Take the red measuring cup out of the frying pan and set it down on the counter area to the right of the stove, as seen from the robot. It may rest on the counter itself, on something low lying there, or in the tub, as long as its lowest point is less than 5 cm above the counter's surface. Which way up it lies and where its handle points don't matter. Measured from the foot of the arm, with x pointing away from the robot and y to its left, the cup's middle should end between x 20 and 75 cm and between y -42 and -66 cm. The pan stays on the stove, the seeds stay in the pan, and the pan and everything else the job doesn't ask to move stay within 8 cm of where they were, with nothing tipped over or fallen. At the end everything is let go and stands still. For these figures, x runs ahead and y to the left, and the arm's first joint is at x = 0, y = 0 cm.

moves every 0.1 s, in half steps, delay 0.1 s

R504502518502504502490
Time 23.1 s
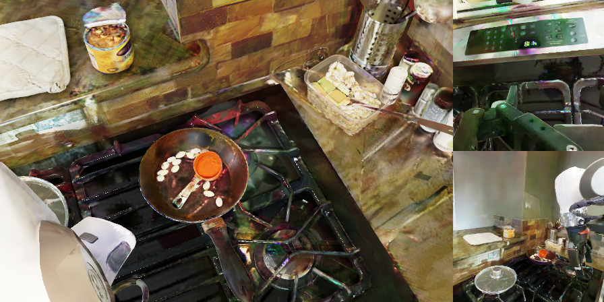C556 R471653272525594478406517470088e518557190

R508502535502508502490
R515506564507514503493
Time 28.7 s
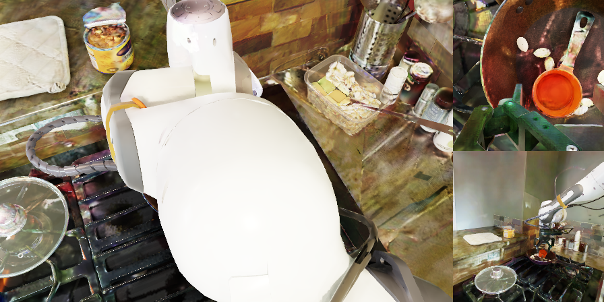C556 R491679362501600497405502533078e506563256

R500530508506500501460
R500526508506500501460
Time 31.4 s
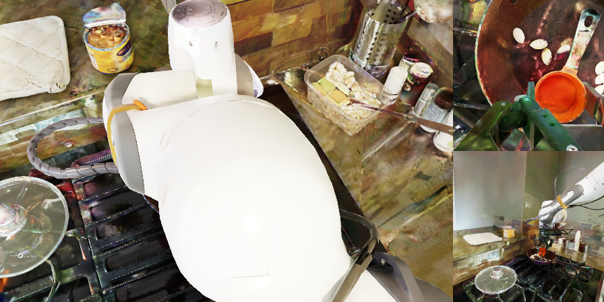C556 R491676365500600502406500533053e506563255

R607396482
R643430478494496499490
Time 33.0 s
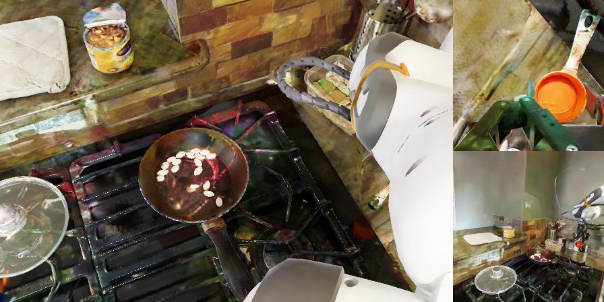C556 R579672355500600500407500536053e526565257

R552542521500494500490
R534522521500492500490
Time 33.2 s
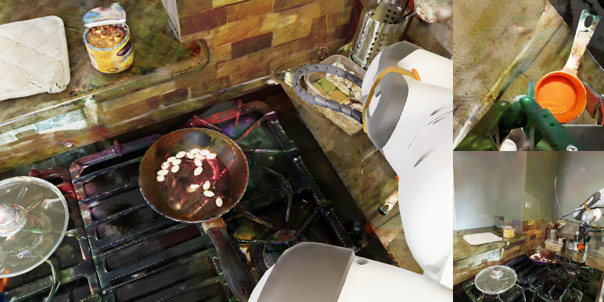C556 R584677355500600499407500536053e528567260

R521506520502492500490
R510494518502494500490
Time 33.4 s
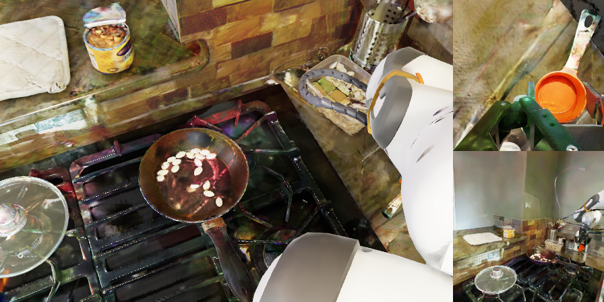C556 R586680356500600499406501535053e529569261

R508488517502494500490
R506488515502494500490
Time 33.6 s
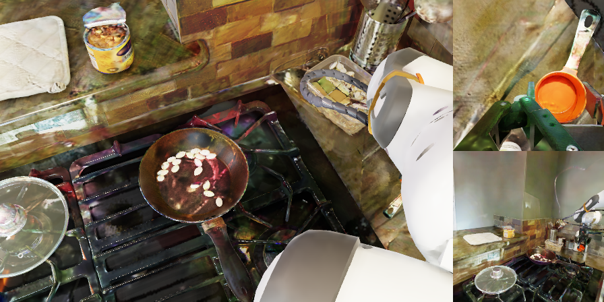C556 R587680356500600499406501535053e529569262

R505488513502494500490
R504492509
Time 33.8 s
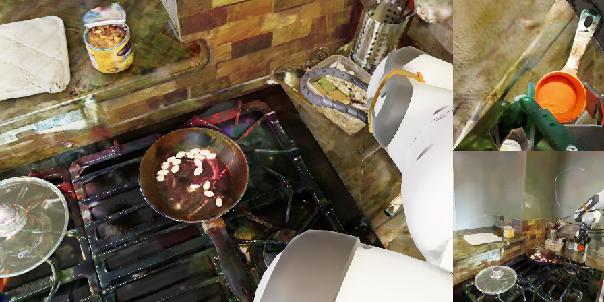C556 R587680357501600500406501535053e529569262

R503496505
hold
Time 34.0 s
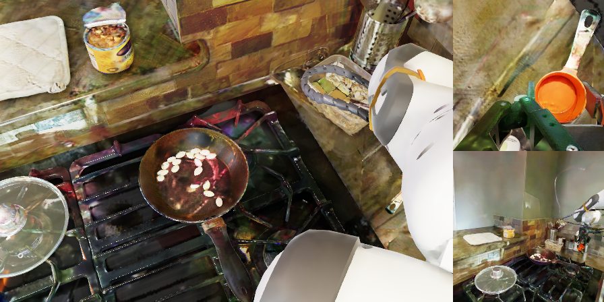C556 R587679358501600501406501533053e529569262

hold
hold
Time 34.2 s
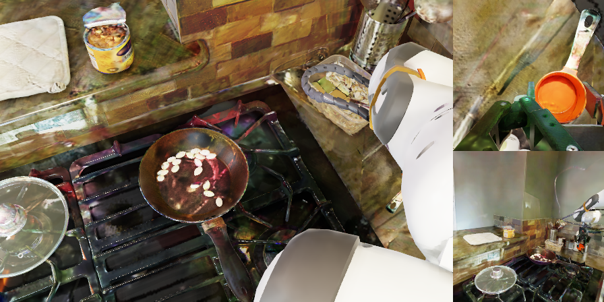C556 R588679358501600501406501533053e529569262

hold
R497498497
